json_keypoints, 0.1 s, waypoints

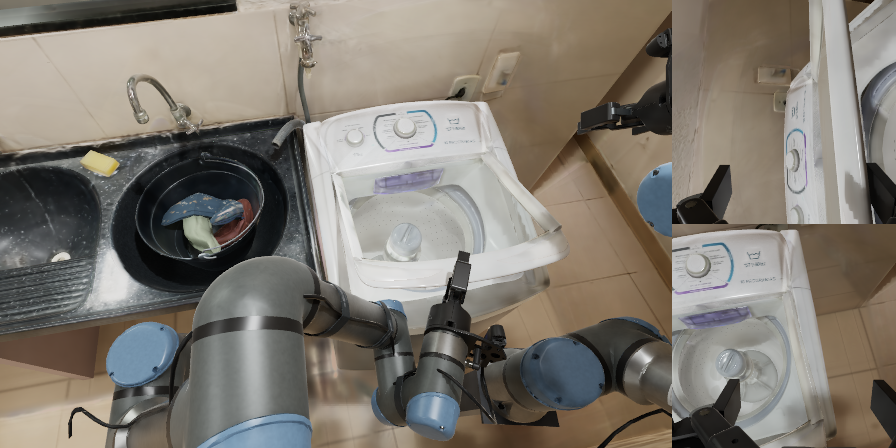R 367 -426 435, 49 2 -87, 3 -100 -1, 88. L 195 -218 215, 93 -31 -21, -23 -5 -97, 88. Camera -109 15 925, 48 3 -87, 5 -100 -1
{"right": {"points": [308.4, -429.1, 540.1, 365.2, -372.5, 435.9, 368.9, -480.0, 435.0]}, "left": {"points": [84.1, -181.2, 240.4, 182.8, -220.9, 163.2, 207.9, -215.9, 267.8]}}

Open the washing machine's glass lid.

{"left": {"points": [99.1, -176.8, 269.8, 194.0, -218.0, 188.6, 224.0, -211.6, 291.8]}}
